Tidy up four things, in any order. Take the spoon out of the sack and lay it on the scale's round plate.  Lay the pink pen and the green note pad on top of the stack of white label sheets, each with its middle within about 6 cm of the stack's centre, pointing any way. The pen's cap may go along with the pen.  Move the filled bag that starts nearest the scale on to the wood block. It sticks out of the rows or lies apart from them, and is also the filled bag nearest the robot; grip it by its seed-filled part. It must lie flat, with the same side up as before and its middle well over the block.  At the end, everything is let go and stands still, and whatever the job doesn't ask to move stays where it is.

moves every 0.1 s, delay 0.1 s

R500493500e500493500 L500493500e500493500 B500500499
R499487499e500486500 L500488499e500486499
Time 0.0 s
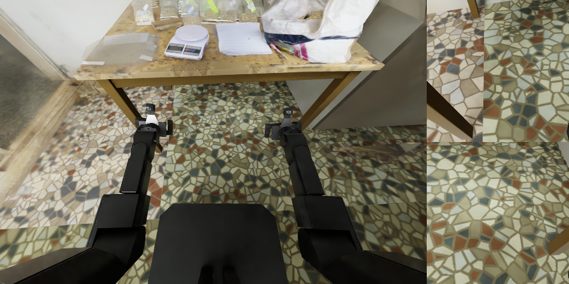C559 R577629352511552585599485497099e580605234 L436624355490549587599515502099e431605236

R499480499e500480500 L500481499e500480499
R499474499e500474500 L500475499e500474499
R499469500e499469500 L500470499e500469499
R499466500e500465500 L500467499e500465499
R499462500e499461500 L500463499e500461499
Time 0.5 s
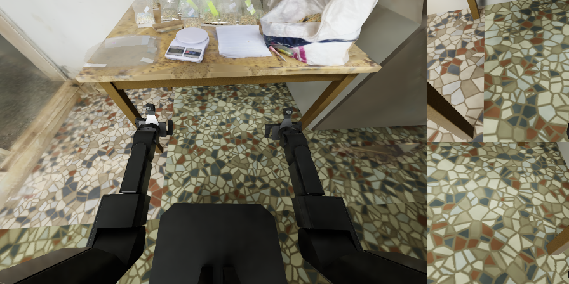C559 R577629352511553584599485497099e580605234 L436624354490549586599515502099e431606236

R499458501e500458500 L501459500e500458499
R499456501e499454500 L500458500e501454499
R499456501e498450500 L498459500e501450499
R498456501e497446499 L498458501e502446499
R498456502e496443500 L498458501e502442499
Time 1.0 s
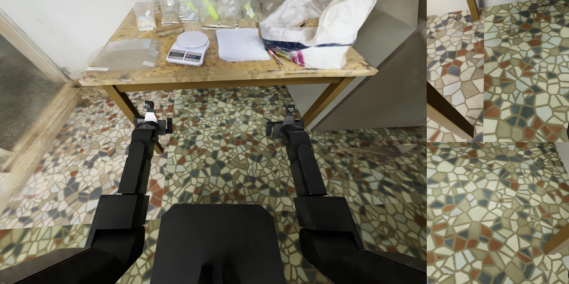C559 R578625351511554584599485496099e581605234 L437620354491550586599515502099e430605236

R498456502e495439499 L499457502e504439499
R497455503e493435499 L499456502e505435499
R498462503e492439499 L499463502e506438498
R497469503e491442498 L499470502e507442497
R498468501e491438497 L499470501e508438497
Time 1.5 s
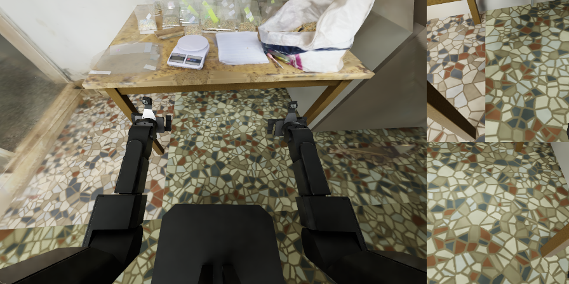C559 R578620351511553584599485496099e582605234 L437616354491550586599515502099e429605236

R498472500e491441498 L499472501e508441497
R498468501e491437497 L499469501e508437497
R498471501e491440497 L499472501e508440497
R498467501e491436497 L499467501e508436497
R498470501e491439497 L499471501e508439497
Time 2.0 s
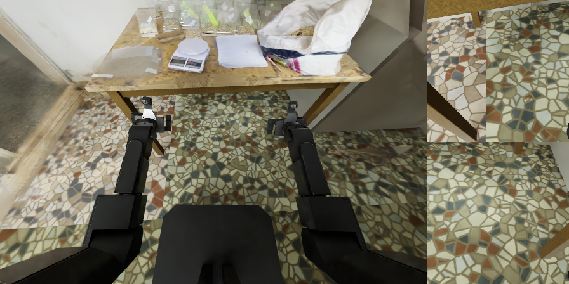C559 R578621351511553584599485496099e582605234 L437616354491550586599515502099e429605236

R498472501e491442497 L499474502e508442497
R498469501e490439497 L499470501e508438497
R498472500e490442497 L499473501e508441497
R499468501e490437497 L499468501e508437497
R499471501e490440497 L499471501e508440497
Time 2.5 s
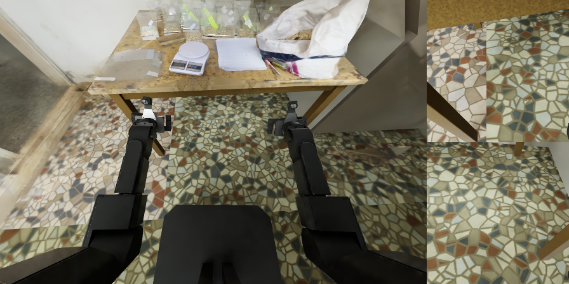C559 R578620351511553584599485496099e582605234 L437616354491549586599515502099e429605236

R499467501e490437497 L499467501e508436497
R499470501e490440497 L499471501e508439497
R499472501e490443497 L499474502e508442497
R499469501e490439497 L498470502e508438497
R499472500e490442497 L498473501e508441497
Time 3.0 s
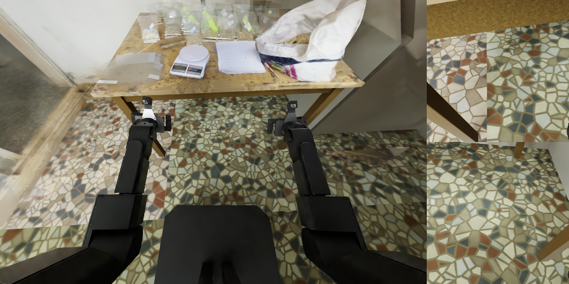C559 R577620351511553584599485497099e582605234 L437616354491549587599515502099e429605236

R499468501e490438497 L498468501e508437497
R499471501e490441498 L498471501e508440497
R499467501e490436497 L498467501e508436497
R499470501e490439497 L498471501e508439497
R499472501e490443497 L498474501e508442497
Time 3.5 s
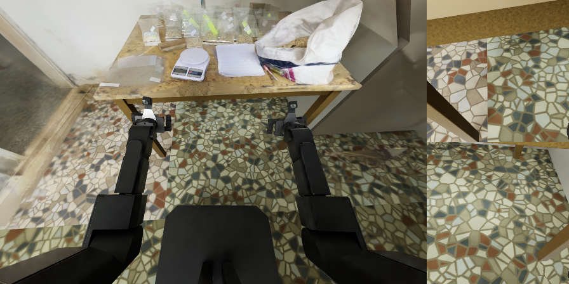C559 R577621351511553584599485497099e582605234 L437616354491550586599515502099e429605236

R499469501e490439497 L498470501e508438497
R499472501e491441498 L498473501e508441497
R499468501e490438497 L498468501e508437497
R499471501e490441497 L498471501e508440497
R499467501e490437497 L498467501e508436497
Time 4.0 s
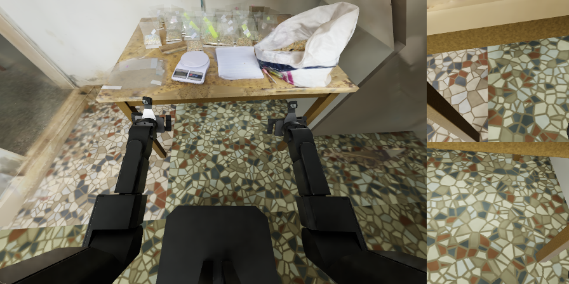C559 R577620351511553584599485497099e582605234 L437616354491550586599515502099e429605236

R499470501e490440497 L498471501e508439497
R499473501e490443497 L498474502e508442497
R499469501e490439497 L498470501e508438497
R499472500e490441497 L498473501e508441497
R499468501e490438497 L498468501e508437497
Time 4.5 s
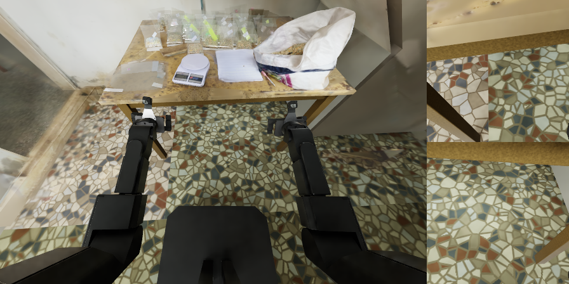C559 R577620351511553584599485497099e582605234 L437616354491549587599515502099e429605236

R499471501e490440497 L498471501e508440497
R499467501e490436497 L498467501e508436497
R499470501e490440497 L498471501e508439497
R499473501e490443497 L498474501e508442497
R499469501e490439497 L498470501e508438497
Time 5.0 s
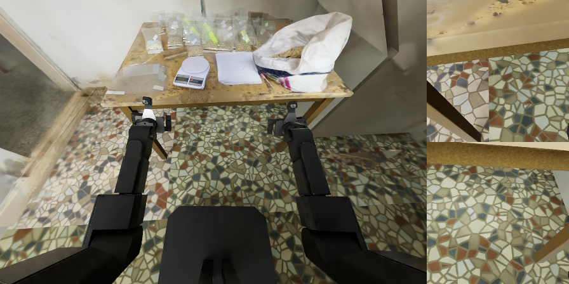C559 R577620351511553584599485497099e582605234 L437616354491549586599515502099e429605236

R499472500e490441498 L498472501e508441497
R499468501e490438497 L498469501e508437497
R499471501e490441497 L498472501e508440497
R499467501e490437497 L498467501e508436497
R499470501e490440497 L498471501e508439497
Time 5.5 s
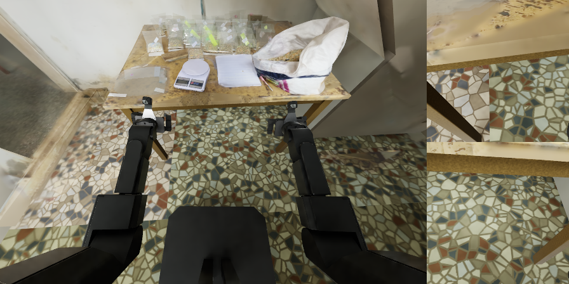C559 R577621351511553584599485497099e582605234 L437616354491550586599515502099e429605236

R499473501e490443497 L498474501e508442497
R499469501e490438497 L498470501e508438497
R499472500e490441497 L498472501e508441497
R499468501e490437497 L498468501e508437497
R499471501e490440497 L498472501e508440497
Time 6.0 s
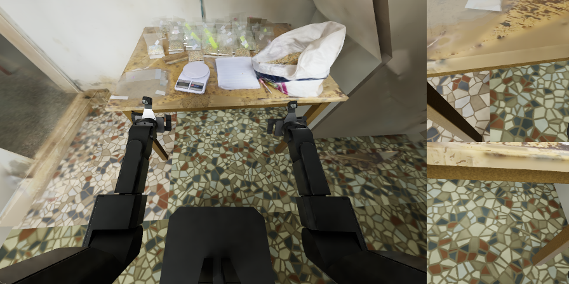C559 R577620351511553584599485497099e582605234 L437616354491549586599515502099e429605236

R499467501e490436497 L498468501e508436497
R499470501e490440497 L498471501e508439497
R499473501e490443497 L498474501e508442497
R499469501e490439497 L498470501e508438497
R499473500e490442497 L498473501e508441497
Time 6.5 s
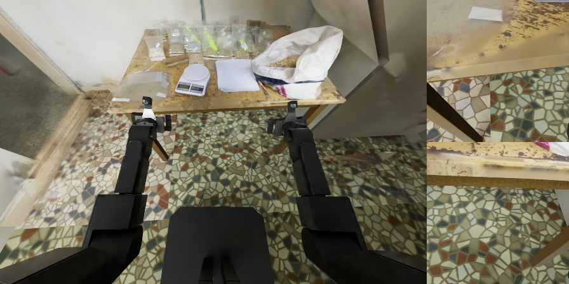C559 R577620352511552584599485497099e582605234 L437616354491549587599515502099e429605236

R499468501e490437497 L498469501e508437497
R499471500e490440497 L498472501e508440497
R499467501e490437497 L498467501e508436497
R499470501e490440497 L498471501e508439497
R499473501e490443497 L498474501e508442497
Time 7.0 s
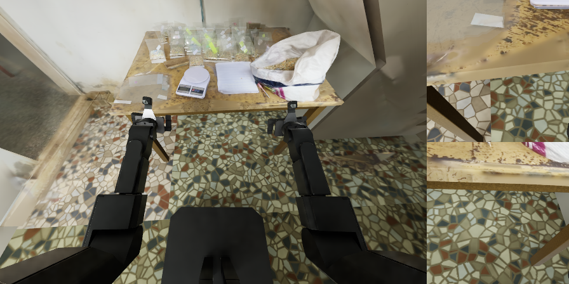C559 R577621351511553584599485497099e582605234 L437616354491550586599515502099e429605236

R499469501e490439497 L498470501e508438497
R499472500e490442498 L498473500e508441497
R499468501e490438497 L498469501e508437497
R499472500e490440497 L498472501e508440497
R499467501e490436497 L498467501e508436497
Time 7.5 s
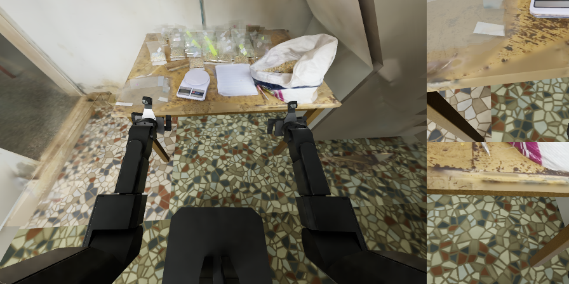C559 R577620351511553584599485497099e582605234 L437616354491549586599515502099e429605236

R499470501e490439497 L498471501e508439497
R499473501e490443497 L498474501e508442497
R499469501e490439497 L498470501e508438497
R499472500e491441497 L498473501e508441497
R499468501e490438497 L498469501e508437497
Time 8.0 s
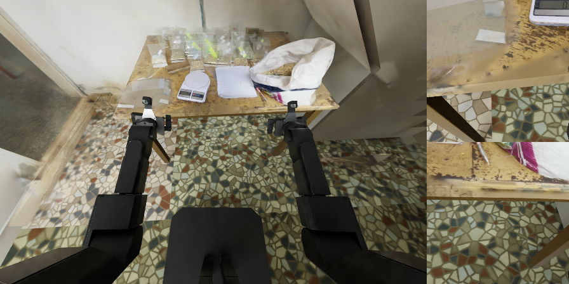C559 R577620351511553584599485497099e582605234 L437616354491549587599515502099e429605236

R499472501e490440497 L498471501e508440497
R499467501e490437497 L498468501e508436497
R499470501e490440497 L498471501e508439497
R499473501e490443497 L498474501e508442497
R499469501e490439497 L498470501e508438497
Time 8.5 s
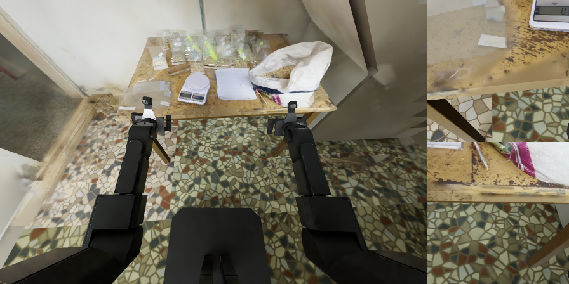C559 R577620351511553584599485497099e582605234 L437616354491549587599515502099e429605236

R499473500e490441497 L498473501e508441497
R499468501e490438497 L498469501e508437497
R499471500e490441497 L498471501e508440497
R499467501e490437497 L498467501e508436497
R499470501e490439497 L498471501e508439497
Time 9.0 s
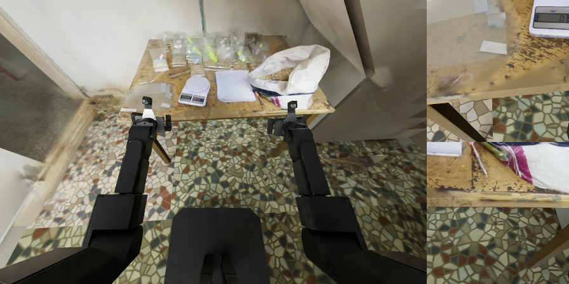C559 R577620351511553584599485497099e582605234 L437616354491550586599515502099e429605236

R499473501e490443497 L498474501e508442497
R499471501e490441497 L498472501e508440497
R499475500e490444497 L498475501e508443497
R499478500e490447497 L498478501e508446497
R499481500e491450498 L498481500e508449497
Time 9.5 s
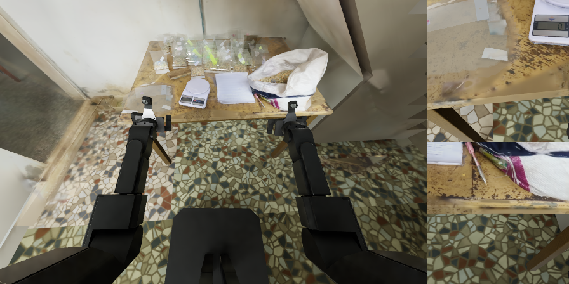C559 R577620352511552585599485497099e582605234 L437616354491549587599515502099e429605236

R499484499e491453497 L498483500e508452497
R499484499e491455497 L499483499e508455497
R498484499e491458498 L499484499e508458497
R497484499e491461498 L500483499e507461497
R498484499e492464498 L501484499e507464498
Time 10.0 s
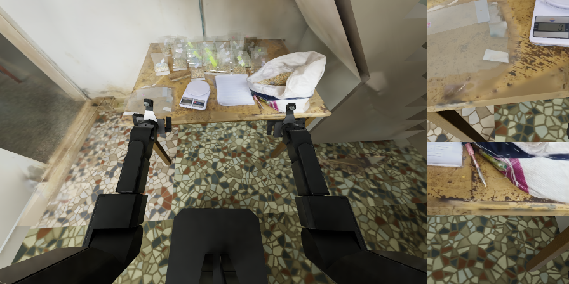C559 R577623352511552585599485497099e582605234 L436619355491549587599516502099e429605236

R500484499e494467498 L502484500e507467498
R502484499e496469498 L502484500e507470498
R501484499e496472498 L501484499e505472498
R499484499e497475498 L500483499e502474498
R499485499e498477499 L500484499e501477499
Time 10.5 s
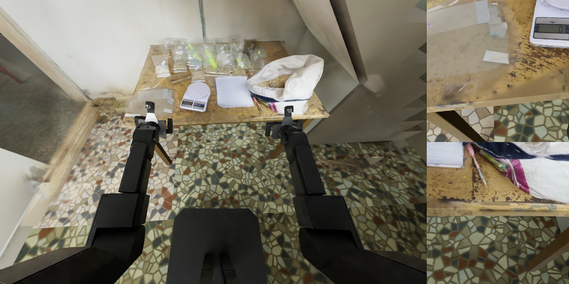C559 R577627352510552585599485497099e581605234 L436622355491549587599515502099e431605236

R500485499e499480499 L500485499e501480499
R500485500e500483499 L500487499e501483499
R500487500e500486499 L500489499e501486499
R500490500e500489499 L500492499e501489499
R500493500 L501495499
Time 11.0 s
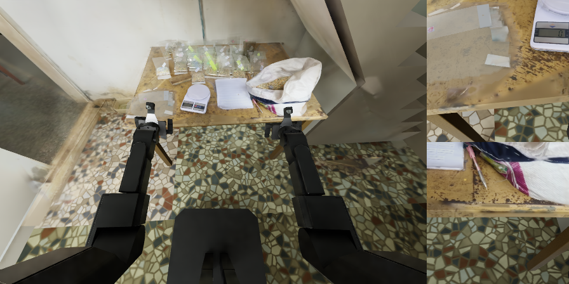C559 R577628352510553584599485497099e580605234 L436623355491549587599515502099e431606236

R500496500 L501497499
R500496501
R499497501
R500496501
R499497501
R500497501
R500497500
R500498500
R500498500
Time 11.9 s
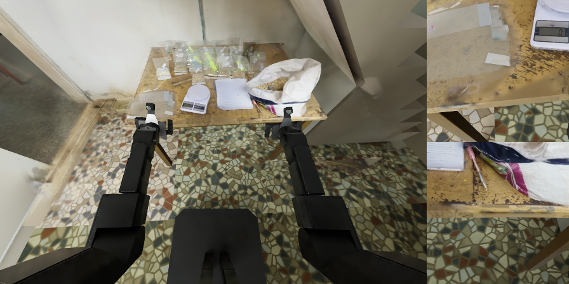C559 R577628352510553584599485497099e581605233 L436624355490549586599515502099e431605236

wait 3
R502498496500500499500e504498496
R508495484499500496500e516495487
R514492467497499492500e534489474
R514488449496497489500e551481462
R505485435495495489500e560471456
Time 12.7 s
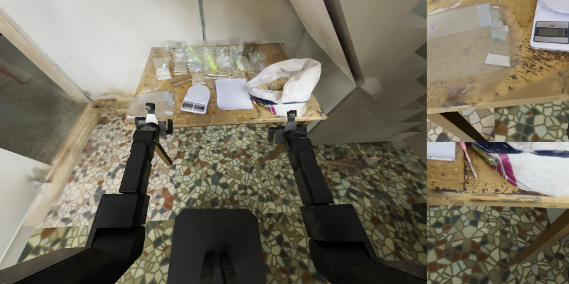C559 R581627343515554582598479496099e588602227 L436623355490549587599515502099e431605236

R489484423493491492500e563462456
R477485414489488496500e563453460
R471485406485487500500e559446467
R469484403483487503500e554443476
R471483405481488505500e546444485
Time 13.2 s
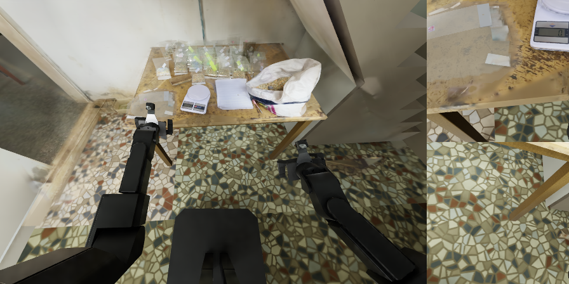C559 R577623301512570571595472512099e617583207 L436623355490549587599515502099e431605236

R476483416481490506500e536451493
R483483435484493506500e526462498
R489487460490496504500e515476501
R494493483496497502500e507489502
R497497496
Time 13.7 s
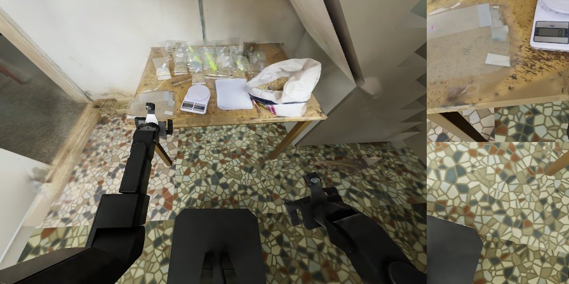C559 R569617269499586551595485527099e631564203 L436623355490549587599515502099e431605236

hold
hold
hold
hold
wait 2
L498496500e497498500
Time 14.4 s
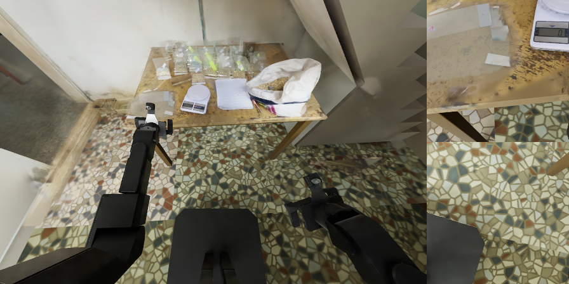C559 R568617268498586551595485528099e631563203 L436623355490549587599515502099e430605236

L494488500501498500500e489496501
L486477500502496500500e477492503
L482467498503497501500e462486504
L475460495503496502500e451480504
L480459490501496500500e446475505
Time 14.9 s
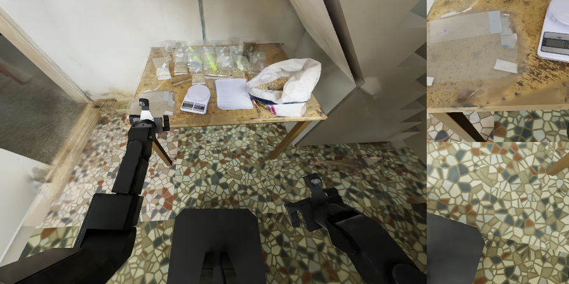C559 R568617268498586551595485528099e631563204 L432616353486548586599512509099e423602237

L488463485499497498500e445470506
L493468479497499497500e444465506
L496476472493500496500e445460505
L497484465489500496500e449458504
L498492461486500495500e454456504
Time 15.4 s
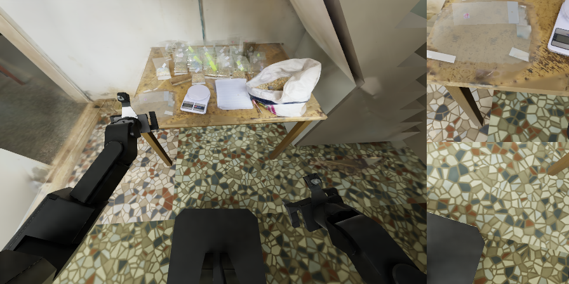C559 R568617268498586551595485528099e631563204 L427606341484559579598503518099e399588238

L497496459485500496500e459457504
L495498459486500498500e465459503
L494499462487499498500e472464502
L494498470489500499500e479471502
L495496482493500501500e487480502
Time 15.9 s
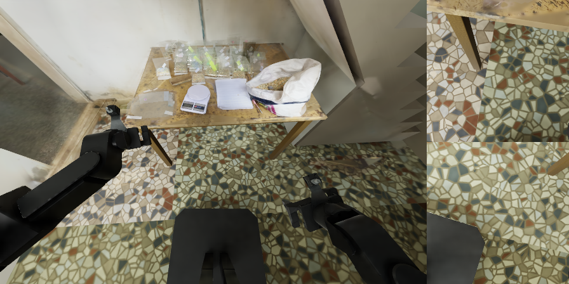C559 R568617268498586551595485528099e631563204 L426609320488580559598498521099e383572239

L495495494e493488503
L496495501
L494494503
L494495503
L494495503
L493495502
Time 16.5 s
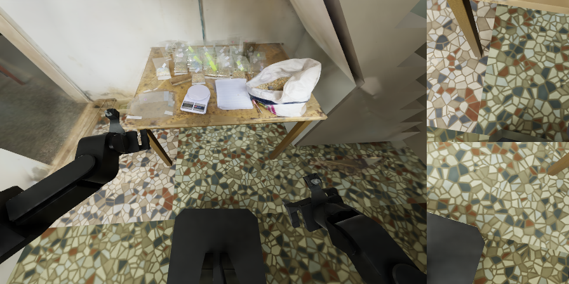C559 R568617268498586551595485528099e631563204 L426609316488582555598499521099e381569239

L494496502
L497498501
hold
hold
hold
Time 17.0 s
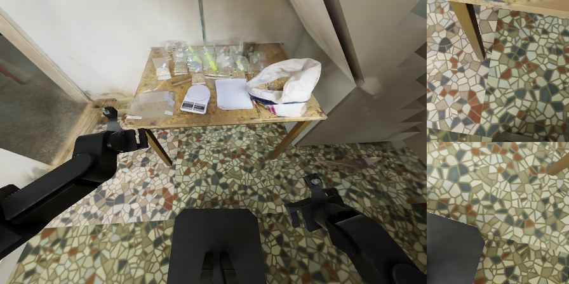C559 R568617268498586551595485528099e631563204 L425608317487582556598501521099e380568240

B505501499
B510501499
B515502499
B519503499
B520503499
B520503499
B520503499
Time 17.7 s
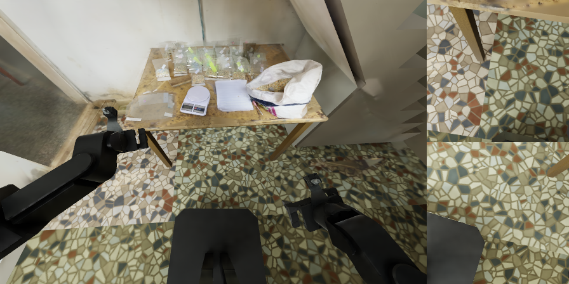C559 R568617268498586551595485528099e631563204 L425608317487582556598501521099e380568240

B520503499
B520503499
B520503499
B520503499
B520503499
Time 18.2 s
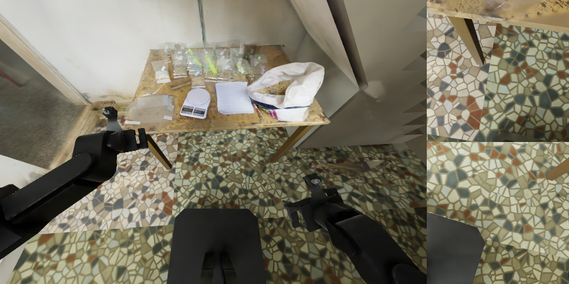C559 R568617268498586551595485528099e631563204 L425608317487582556598501521099e380568240

B520503499
B520503499
B520503499
B520503498
B521503498
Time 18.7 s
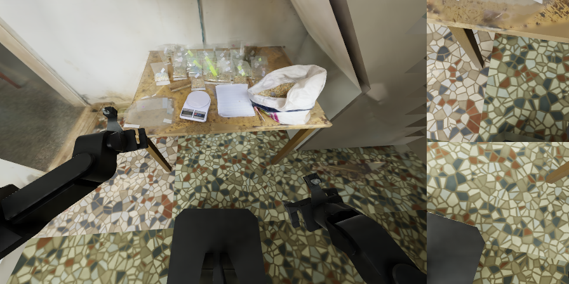C559 R568617268498586551595485528099e631563204 L425608317487582556598501521099e380568240

B521503499
B521503499
B520503499
B520503499
B520503499
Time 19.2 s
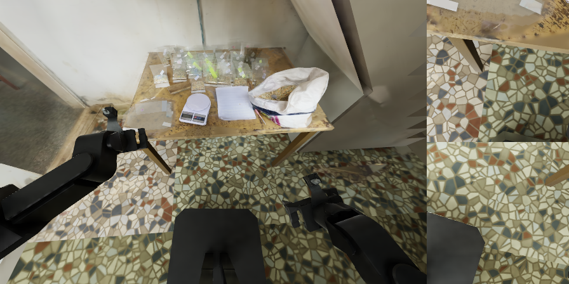C559 R568617268498586551595485528099e631563204 L425608317487582556598501521099e380568240

B520503499
B520503499
B520503498
B520503498
B520503499
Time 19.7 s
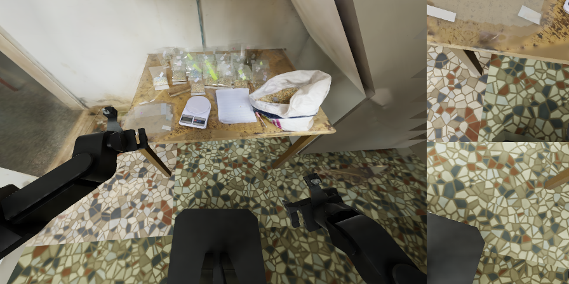C559 R568617268498586551595485528099e631563204 L425608317487582556598501521099e380568240

B520503499
B520503499
B520503499
B520503499
B520503499
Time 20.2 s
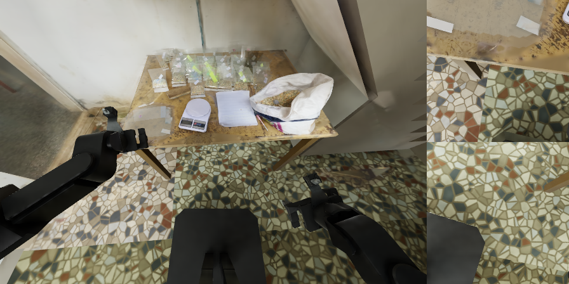C559 R568617268498586551595485528099e631563204 L425608317487582556598501521099e380568240

B520503499
B520503499
B520503499
B520503499
B520503499
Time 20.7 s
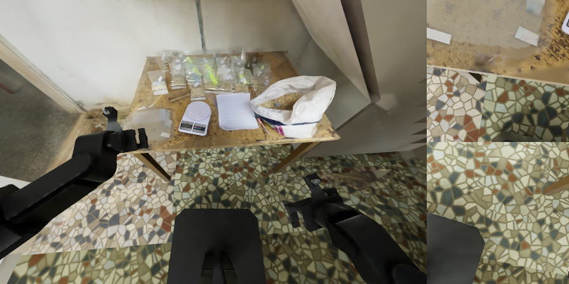C559 R568617268498586551595485528099e631563204 L425608317487582556598501521099e380568240

B520503499
B520503498
B520503498
B520503499
B520504499
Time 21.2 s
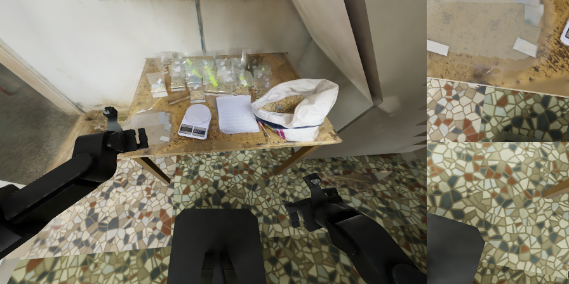C559 R568617268498586551595485528099e631563204 L425608317487582556598501521099e380568240

B520504499
B520503499
B520503499
B521503499
B521503499
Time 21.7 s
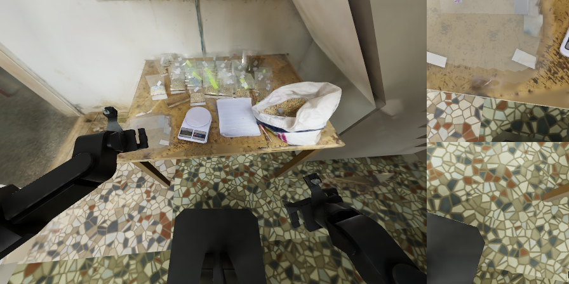C559 R568617268498586551595485528099e631563204 L425608317487582556598501521099e380568240

B521503499
B520503499
B520503498
B520503499
B520503499
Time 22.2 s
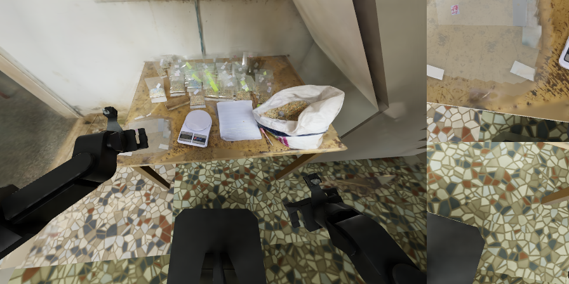C559 R568617268498586551595485528099e631563204 L425608317487582556598501521099e380568240

B520503499
B520503498
B520503499
B520503499
B520503499
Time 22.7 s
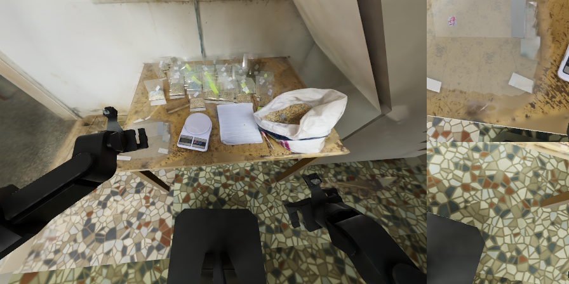C559 R568617268498586551595485528099e631563204 L425608317487582556598501521099e380568240

B520503499
B520503498
B520503499
B520503499
B520503499
